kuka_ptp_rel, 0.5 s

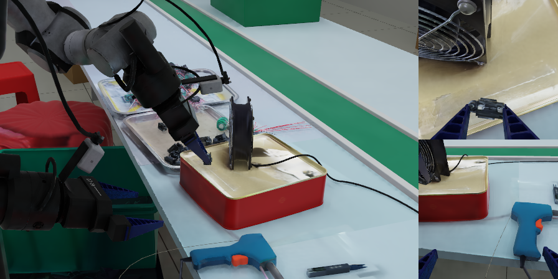R joints 48 -19 17 -121 1 -12 -83, 250 -211 99, 96 15 -25, 15 -99 -1, 103. L joints -49 13 -53 -98 10 90 32, 416 -47 96, 56 -11 -82, -21 -98 0, 33. Camera 61 -1053 603, 31 86 -41, 94 -34 0

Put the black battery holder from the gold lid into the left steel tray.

L: PTP_REL {A1 8.71, A2 18.53, A3 3.16, A4 -19.65, A5 4.06, A6 2.80, A7 -3.83}
L: GRIP(0.0)
